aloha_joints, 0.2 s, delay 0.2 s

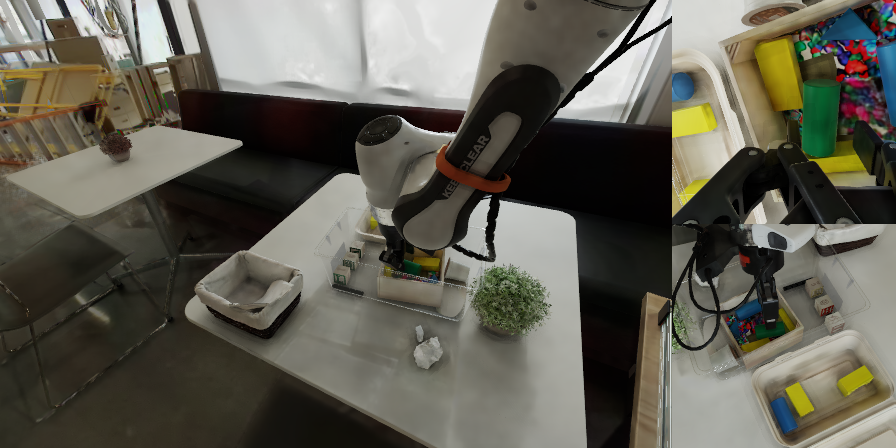R joints 36 28 -33 -130 -10 153 10, 533 -31 61, 1 -33 -94, -7 94 -33, 44. Camera 270 473 542, 56 -61 -56, -77 -64 -7
[0.635, 0.497, -0.581, -2.266, -0.174, 2.672, 0.178, 0.50]

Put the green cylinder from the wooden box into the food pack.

[0.586, 0.554, -0.546, -2.247, -0.145, 2.716, 0.152, 0.49]
